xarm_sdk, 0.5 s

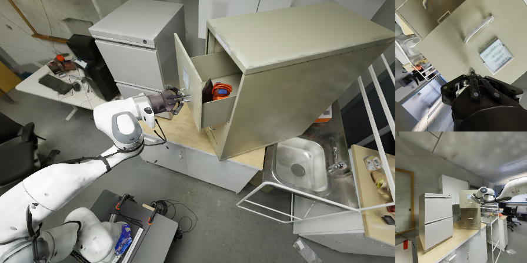R 620 -216 732, 78 -60 -17, 53 50 68, 0. Camera 158 -443 1224, 51 21 -83, 38 -92 0
arm.set_servo_cartesian([619.6, -216.3, 732.4, 104.2, 45.2, 62.8])
arm.set_gripper_position(0)

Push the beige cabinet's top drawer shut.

arm.set_servo_cartesian([693.0, -300.1, 728.5, 104.4, 44.0, 61.4])
